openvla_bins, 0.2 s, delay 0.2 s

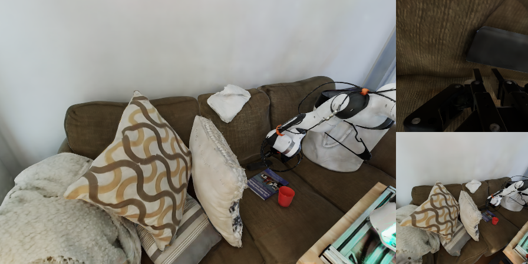R 460 179 1332, -31 56 77, -80 28 -53, 18. Camera 873, 7 -83 -55

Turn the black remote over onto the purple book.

128 129 128 128 128 128 52
